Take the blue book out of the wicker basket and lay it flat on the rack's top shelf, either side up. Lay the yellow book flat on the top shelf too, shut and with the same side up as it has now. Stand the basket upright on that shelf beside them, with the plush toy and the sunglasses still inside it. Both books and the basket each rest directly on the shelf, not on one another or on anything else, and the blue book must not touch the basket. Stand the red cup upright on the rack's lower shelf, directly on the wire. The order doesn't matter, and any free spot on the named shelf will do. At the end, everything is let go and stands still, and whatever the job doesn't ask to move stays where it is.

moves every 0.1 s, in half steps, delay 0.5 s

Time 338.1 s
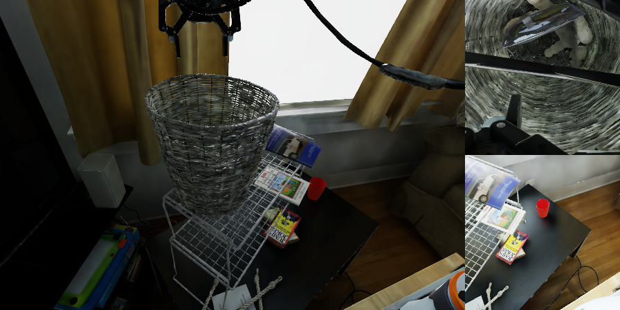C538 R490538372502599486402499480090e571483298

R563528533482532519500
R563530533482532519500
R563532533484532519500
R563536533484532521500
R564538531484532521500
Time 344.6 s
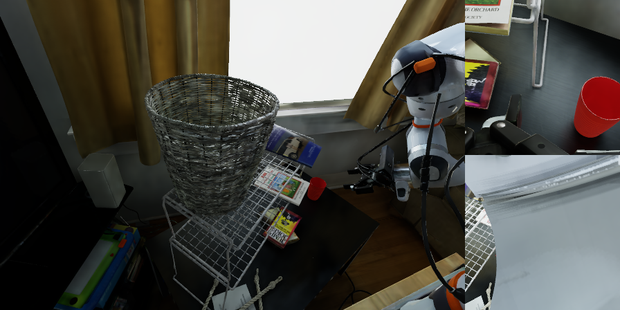C538 R624662420433556549554491584090e608525359

R531576535496524506500
R528560528496518502500
R522552528496514500500
R518544528498512500500
R516540527498512500500
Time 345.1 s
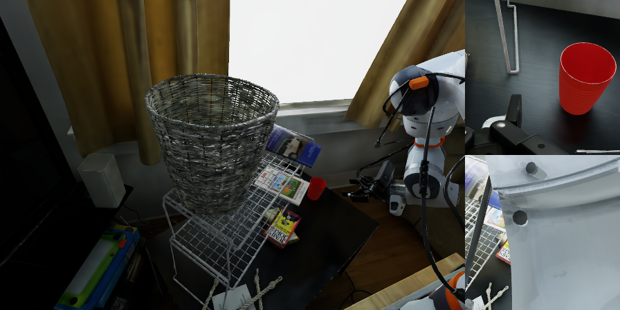C538 R629676424438551559568496574090e615537362

R514538523498512500500
R517534517496510498500
R517532515496510498500
R517530515496508498500
R517530515498508498500
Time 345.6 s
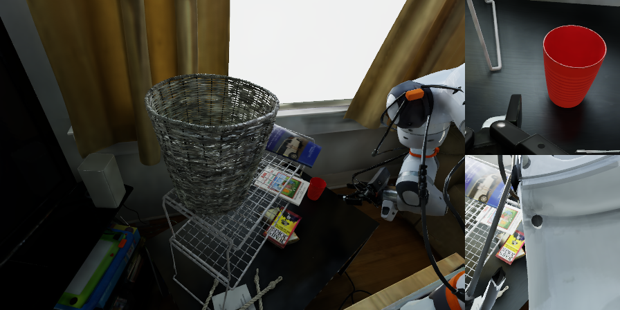C538 R630684429441550563573499569090e617545363

R517528513498508498500
R517524509498508498500
R518520505496508498500
R520516504496506496500
R520512504496506496500
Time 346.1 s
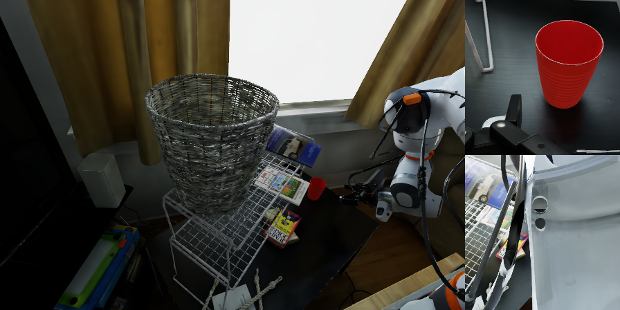C538 R630687431442549565575500567090e618548363

R518512503498506496500
R518512501498506496500
R514510501
R508508501
R504504500
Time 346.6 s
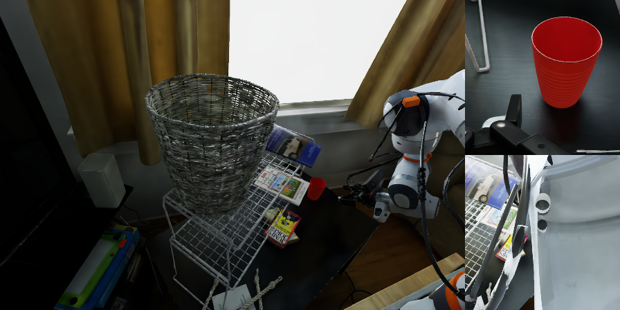C538 R630689432443549565575501566090e618550363

hold
hold
hold
hold
R473504510
